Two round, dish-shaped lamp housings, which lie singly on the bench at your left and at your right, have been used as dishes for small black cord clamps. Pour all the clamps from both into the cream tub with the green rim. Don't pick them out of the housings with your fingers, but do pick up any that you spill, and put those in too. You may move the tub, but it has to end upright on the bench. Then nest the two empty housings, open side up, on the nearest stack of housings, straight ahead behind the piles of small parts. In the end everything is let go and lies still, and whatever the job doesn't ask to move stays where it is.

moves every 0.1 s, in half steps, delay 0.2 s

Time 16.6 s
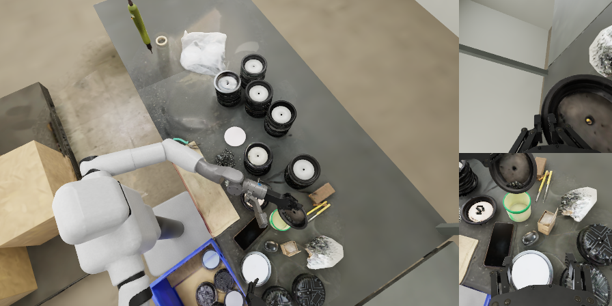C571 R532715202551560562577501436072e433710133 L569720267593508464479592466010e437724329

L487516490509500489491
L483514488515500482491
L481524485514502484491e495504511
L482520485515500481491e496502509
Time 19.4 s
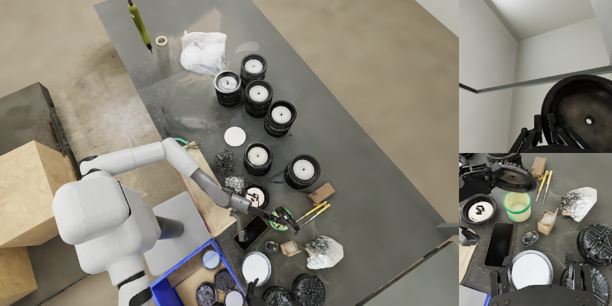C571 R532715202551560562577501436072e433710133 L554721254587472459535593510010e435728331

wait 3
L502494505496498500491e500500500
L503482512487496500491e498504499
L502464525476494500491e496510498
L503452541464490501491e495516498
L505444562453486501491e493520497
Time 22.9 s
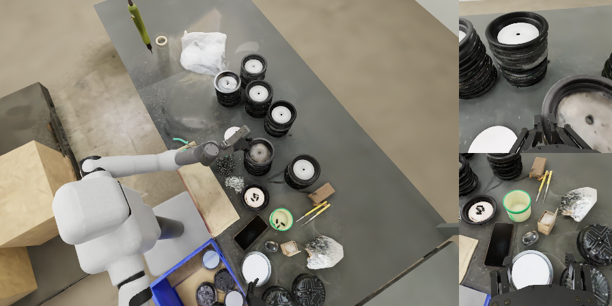C571 R532715202551560562577501436072e433710133 L530742350574550545552499415010e418754327

L499524502e483498532
L499522502e485494537
L498514505
L500512500
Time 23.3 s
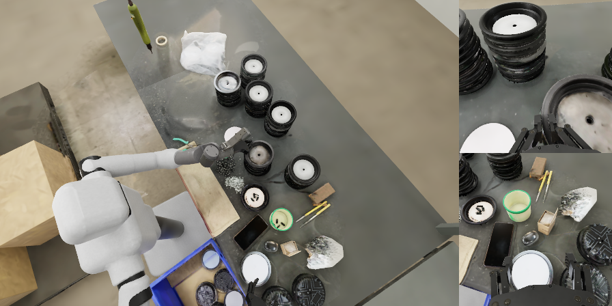C571 R532715202551560562577501436072e433710133 L530748350574550545552498415010e415755330

L500514500
L499510502500500500514
L499504502500500500511e497496512
L501502503500500500508e498496510
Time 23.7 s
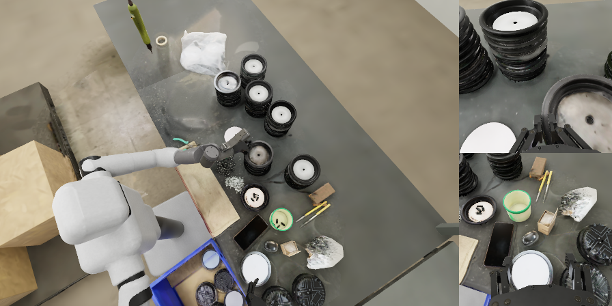C571 R532715202551560562577501436072e433710133 L530749350574550544552498415011e414755332

hold
hold
hold
L499490502
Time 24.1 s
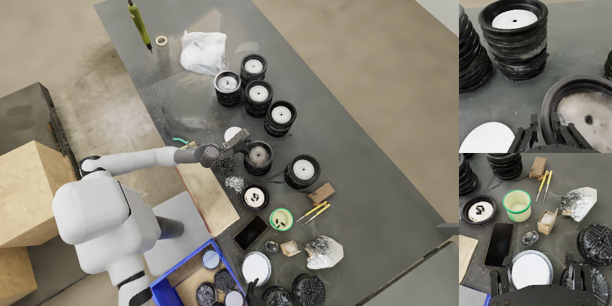C571 R532715202551560562577501436072e433710133 L530750350574550544552498415019e414754333

L500480500
L501472498500500500540
L501468498500500500540
L500468500498500499539e511482514
L501480498499500497521e504484520
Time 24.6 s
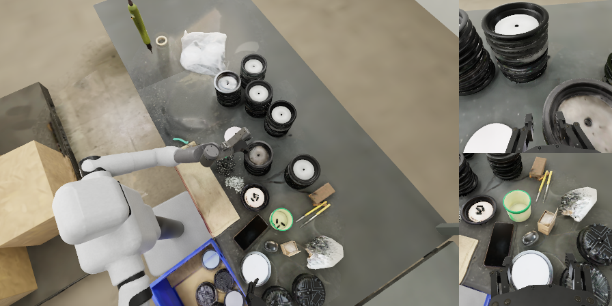C571 R532715202551560562577501436072e433710133 L529745350574551544552499415057e416753333

L500490504503500499509
hold
hold
hold
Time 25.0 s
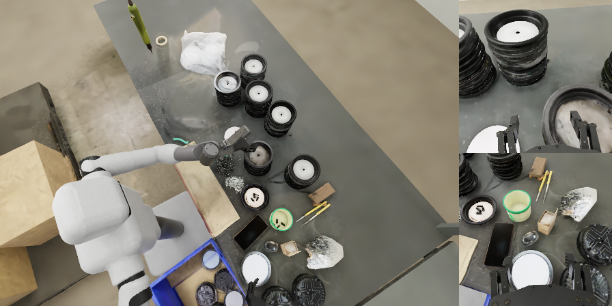C571 R532715202551560562577501436072e433710133 L530743350574550544552499415071e416752335

hold
L492498507501500498500e492504503
L468490527501496494500e472518509
L436480552503492488500e447532515
L408468572506490483500e424542518
L385458577511488481500e408544519
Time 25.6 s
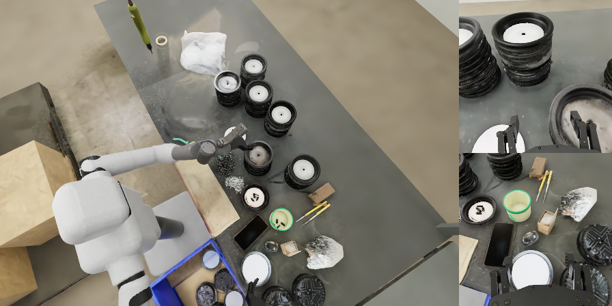C571 R532715202551560562577501436072e433710133 L523740355575546547554497416071e410755337

L375450572515488482500e404538518
L381448553516490485500e410528514
L402452537515492487500e427518511
L438468520510496492500e451510506
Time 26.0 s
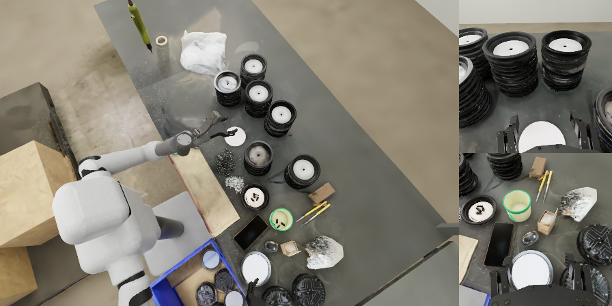C571 R532715202551560562577501436072e433710133 L499730370576531557560498420071e394761340

L474488508505498498500e479504502
L493498501
hold
hold
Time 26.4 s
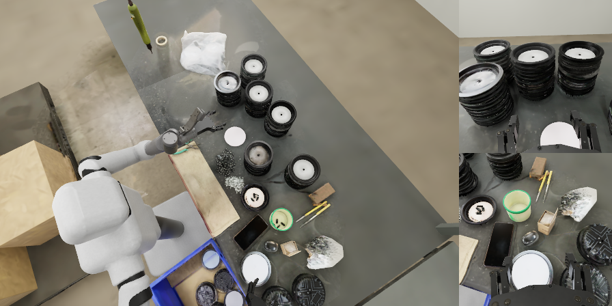C571 R532715202551560562577501436072e433711133 L492726372576526559562500421071e387763341

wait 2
R500502500e500502500
R502506501e500504500
R506512501502500501500e502508501
R508518502504500502500e503514503
R509522504506500501500e503520503
R510528507506500501500e505524504
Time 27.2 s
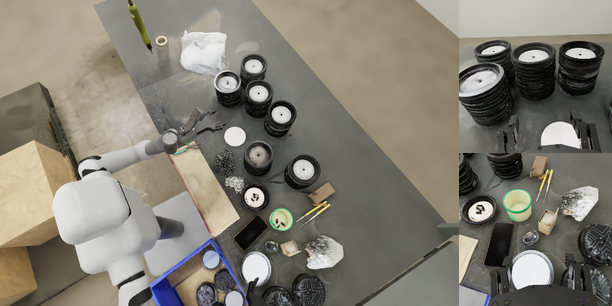C571 R533718203550559563577502436072e433712133 L492726372576526560562500421071e387763341

R511534509507498503500e508526506
R513538515507498503500e510530507
R514542522508496502500e511534509
R513544530508494502500e515536511
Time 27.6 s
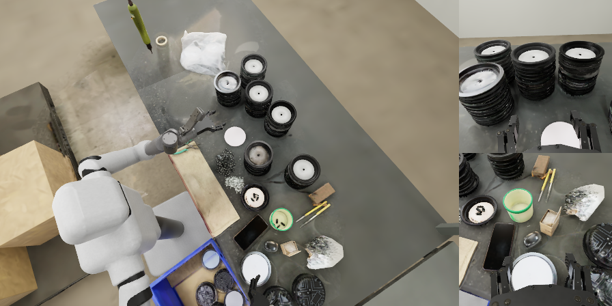C571 R535725205549557566577507437072e434717135 L492726372576526560562500421071e387763341

R511546538510494502500e518536515
R510548546510492502500e519538515
R509550552510490502500e523538517
R506548564510488502500e528538521
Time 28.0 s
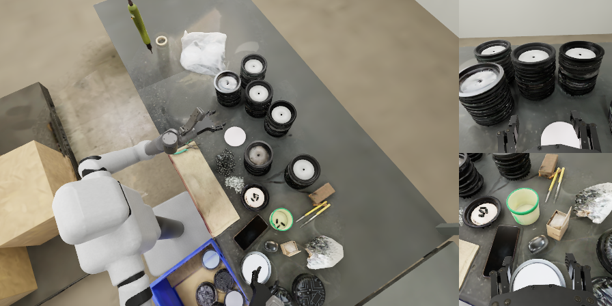C571 R538735212545554571580511441072e438724137 L492726372576526560562500421071e387763341

R502546572508488502500e529536522
R499544579506486501500e533534524
R496542586507484499500e536532527
R491538593507482499500e538530528
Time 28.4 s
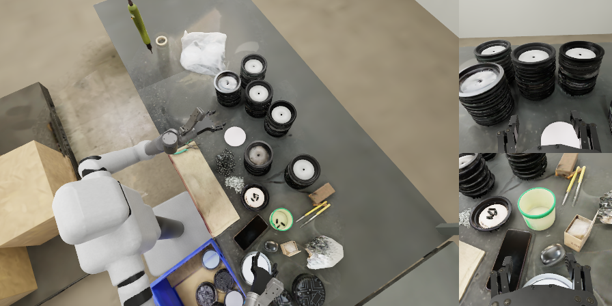C571 R538745226537551578585515449072e443731142 L492726372576526560562500421071e387763341

R485536594505480498500e541526530
R482530597504478495500e543522531
R477528597502478495500e545518532
R476524597500480496500e545514532
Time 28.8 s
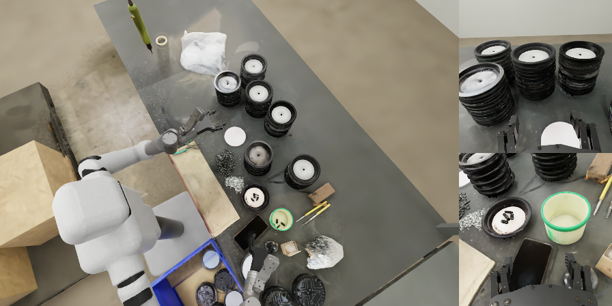C571 R535753245526547584591515463072e451737147 L492726372576526560562500421071e387763341

R471522592500480496500e542510533
R468518589500478491500e540508532
R467518582500478491500e539504529
R466516575499480493500e539500529
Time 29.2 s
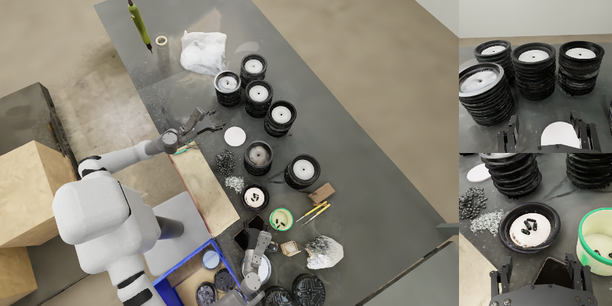C571 R529759264515547587597511477072e459739153 L492726372576526560562500421071e387763341

R467516566497482492500e536498527
R471514559497482492500e535496525
R472512551497484492500e531494523
R476510542497486492500e526494521
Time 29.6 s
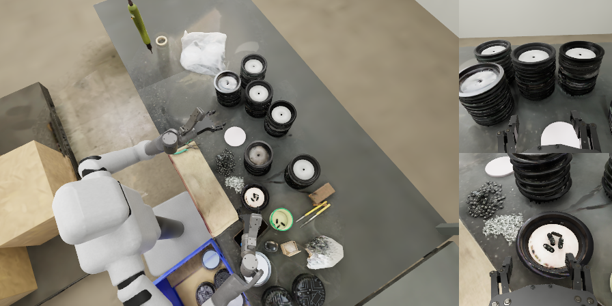C571 R522763278506548588599506490072e466739159 L492726372576526560562500421071e387763341

R478510534496488494500e521494516
R483508527496490494500e518494513
R489504519498494495500e513496510
R495502511e506498505
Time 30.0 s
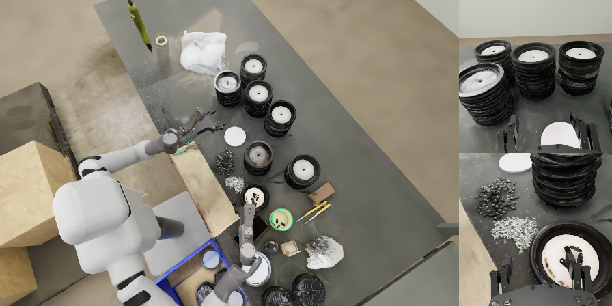C571 R517765285500550587600501499072e470738162 L492726372576526560562500421071e387763341

R498500505e503500503
R497498503
hold
hold
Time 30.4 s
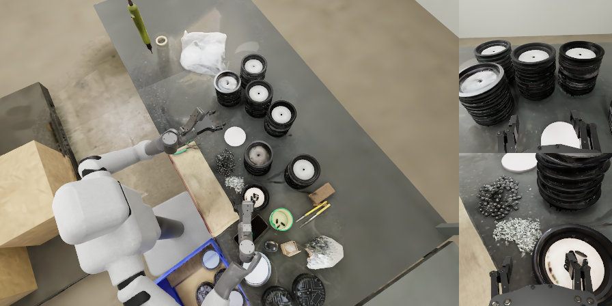C571 R517766286500550587600500500072e472738163 L492726372576526560562500421071e387763341

hold
hold
R497516512500498500460
R493530521500498500460
R493534519499500502465
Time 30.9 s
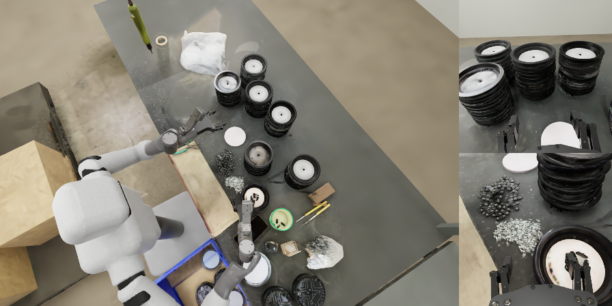C571 R517766287500550587600500500059e472738163 L492726372576526560562500421071e387763341

R497530512500500500484
R500524504500500500494
R498520499
R498512499500500500475
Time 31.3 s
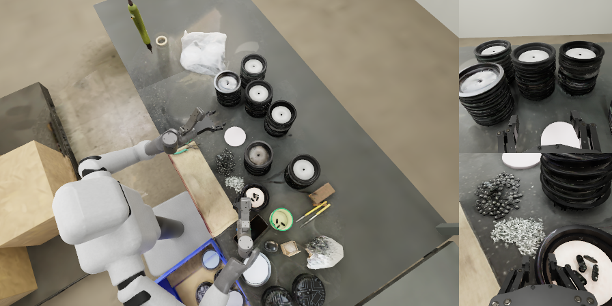C571 R516772290500550587600500500025e472741165 L492726372576526560562500421071e387763341

R498506499500500500475
R500504500500500500488
R498504499499500502492
R498504499499500502492
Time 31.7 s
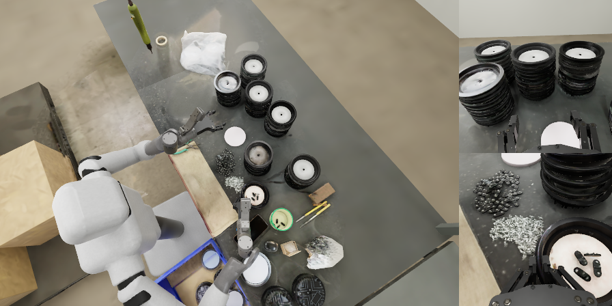C571 R516773290500550587600499500008e471741166 L492726372576526560562500421071e387763341

R500504500499500502492
R500466500
R499428497
R502438501
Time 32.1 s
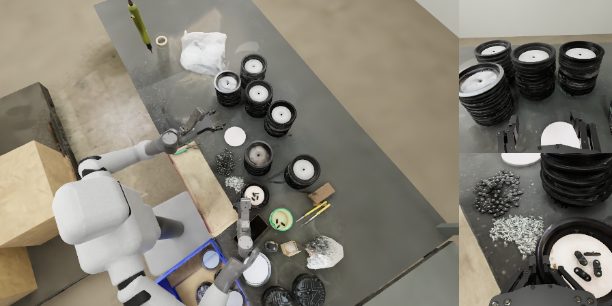C571 R515772290499551586600502500008e472741166 L492726372576526560562500421071e387763341

R505470502
R502494501
R501494503
R501494503
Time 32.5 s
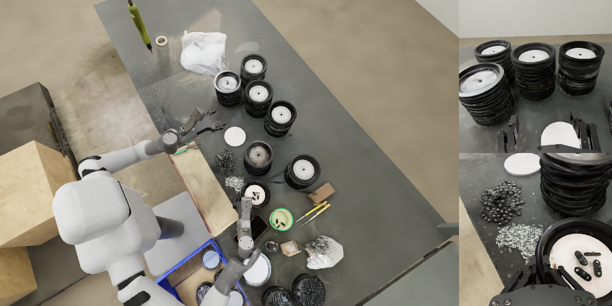C571 R516765290499550586600501500008e473739165 L492726372576526560562500421071e387763341

R501494503
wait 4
R500490500503504503492e495502496
R501468498511514514492e484508491
R499448493519522526492e473512483
R497446483520524533492e468514479
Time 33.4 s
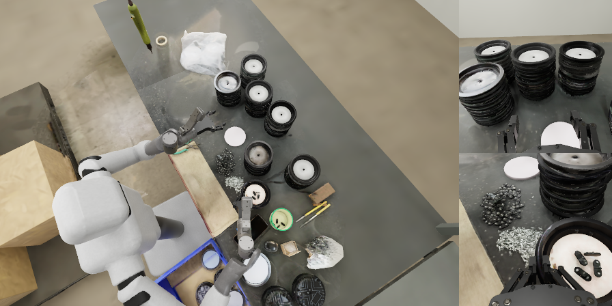C571 R516761290501546589600505496008e471740164 L492726372576526560562500421071e387763341

R497456479514520531492e470512480
R498476481507514519492e478508486
R500492491504506506492e488504492
hold
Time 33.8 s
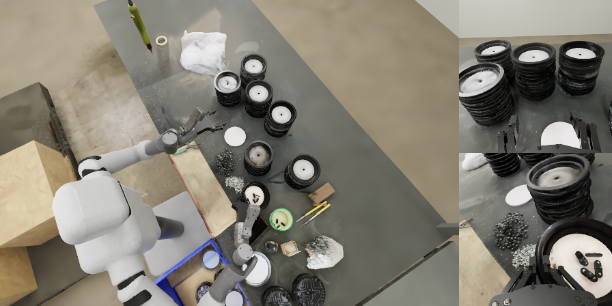C571 R515751287506537593595527483008e467742162 L492726372576526560562500421071e387763341

hold
hold
hold
hold
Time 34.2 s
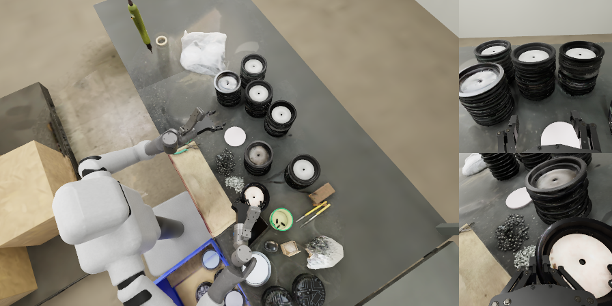C571 R515751287506536593595527483008e466742161 L492726372576526560562500421071e387763341

hold
R504494500502502501492e502500501
R519478502507508503492e501502503
R541456506513518506492e503506508
R559438505519524511492e502510514
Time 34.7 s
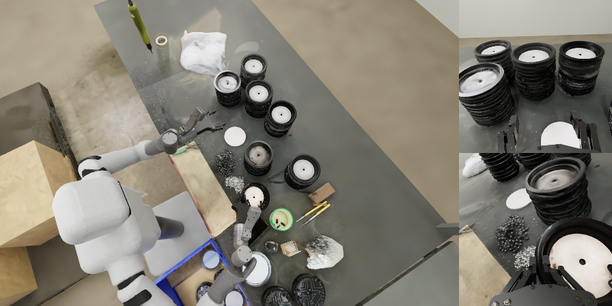C571 R517749287508534594594529481008e466742161 L492726372576526560562500421071e387763341

R572422500525530513492e503514517
R584418490527536519492e502516519
R586420480529536524492e503516521
R588426472529536529492e503516521
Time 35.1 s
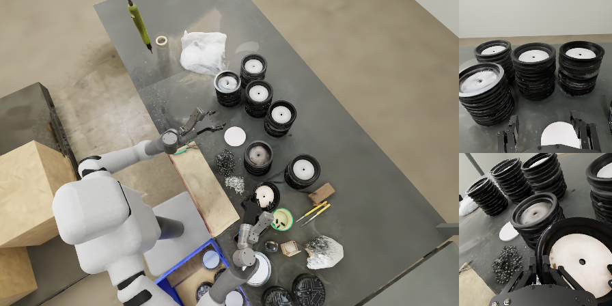C571 R531735287526521594583544467008e466745164 L492726372576526560562500421071e387763341

R583438463527534532492e504516524
R573450461525530536492e504516524
R561464462523526537492e504514524
R547476464519522535492e503512521
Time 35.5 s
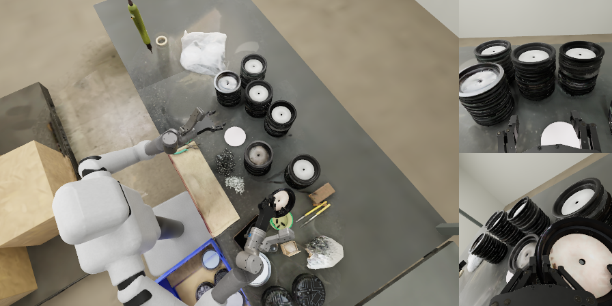C571 R548723279545512588559570460008e467748168 L492726372576526560562500421071e387763341

R534484469516516532492e502512519
R522490477512510527492e503510517
R514494484509506519492e502506514
R508494493506504511492e503504508
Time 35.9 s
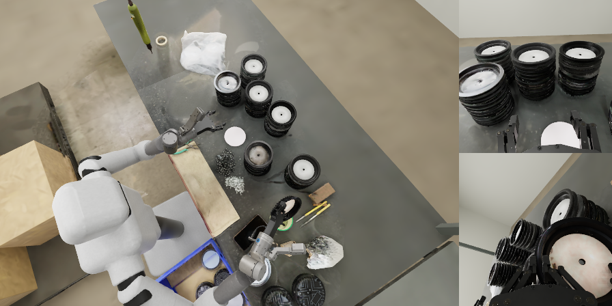C571 R556721273553515584534586463008e467750172 L492726372576526560562500421071e387763341

R503496499e502502505
R499494502
R499494502
R499496502
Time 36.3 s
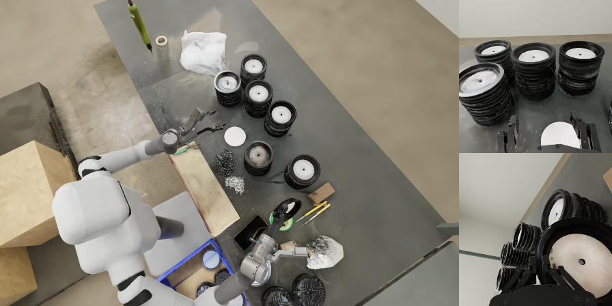C571 R557720272553516583529589465008e467751173 L492726372576526560562500421071e387763341

R499496502
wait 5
R503502493507502503492
R505506485515506507492
R507516481515510511492
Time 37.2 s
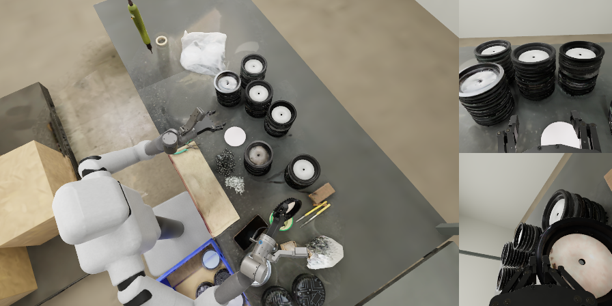C571 R557719272554514583529590467008e466752174 L492726372576526560562500421071e387763341

R506516483515510511492
R506516483516508509492
R505518485517508510492
R507518484517510510492
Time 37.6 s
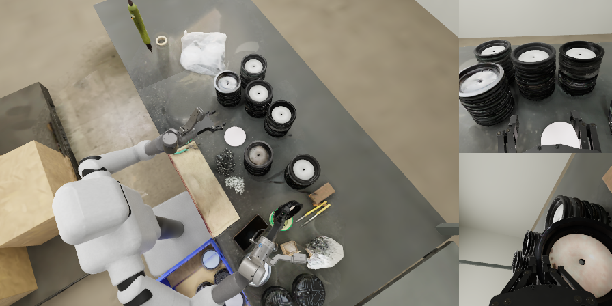C571 R559721268559508581521595476008e462755175 L492726372576526560562500421071e387763341

R507516485516508507492
R509520480522512510492
R512524475529514513492
R507522475530514511492
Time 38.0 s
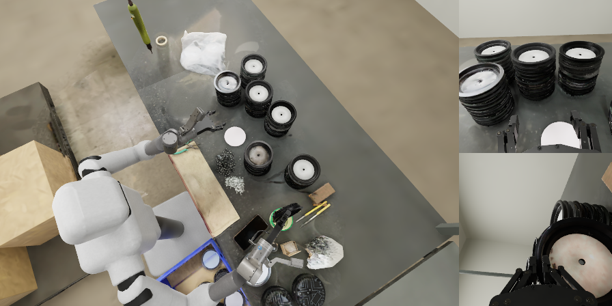C571 R561723264564500577514598489008e456760177 L492726372576526560562500421071e387763341

R508518473530516511492
R505514474531516510492
R504512473532514508492
R502514472532514508492
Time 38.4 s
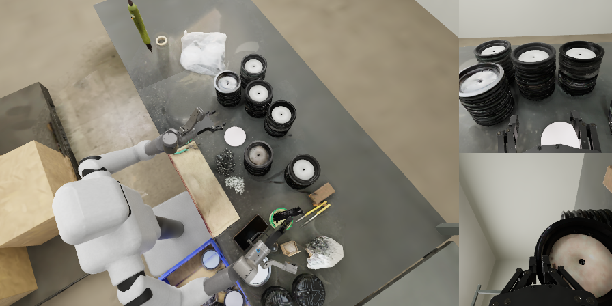C571 R562725259573487567507599511008e447766183 L492726372576526560562500421071e387763341

R502516472532514508492
R499516473530514507492
R499518473528514506492
R497514483520508505492
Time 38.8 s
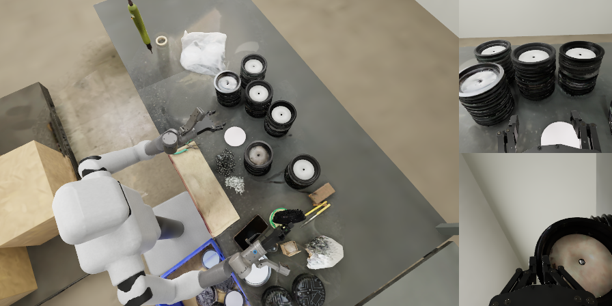C571 R563726253580476555505594533008e439770189 L492726372576526560562500421071e387763341

R498510490512504503492
R501476498493498501492
R503448508478490501492
R502448501485494495492
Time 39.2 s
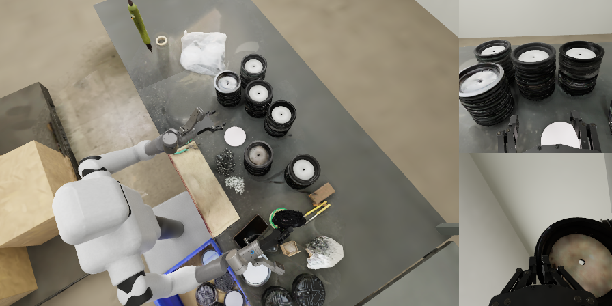C571 R563727252582476551503592539008e437771192 L492726372576526560562500421071e387763341

R501478498495498496492
hold
R499504502
hold
